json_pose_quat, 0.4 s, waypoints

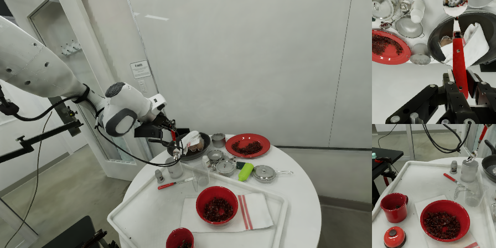R 654 119 296, 60 20 -77, -33 94 -1, 18. Camera 300 -468 594, 55 73 -39, 71 -66 -24
{"arm": {"position": [0.654, 0.119, 0.296], "rotation": [0.333, -0.159, 0.928, 0.049], "gripper": 0.018}}

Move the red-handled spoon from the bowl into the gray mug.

{"arm": {"position": [0.671, 0.197, 0.289], "rotation": [0.315, -0.224, 0.919, 0.076], "gripper": 0.000}}
